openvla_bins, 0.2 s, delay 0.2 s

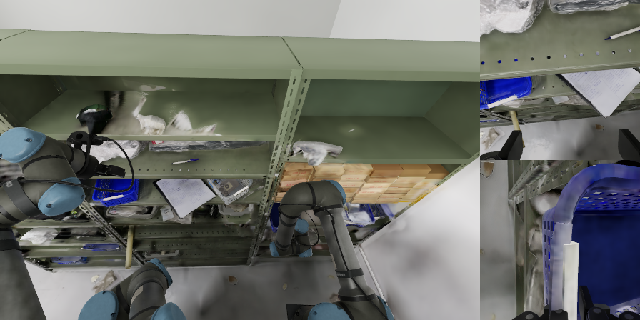R 322 460 1338, -6 33 94, -5 -94 33, 13. L -462 52 699, 0 26 97, 100 5 -1, 88. Camera 1361, 3 -70 -72

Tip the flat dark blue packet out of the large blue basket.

140 125 118 128 128 128 0 128 128 128 128 128 128 255
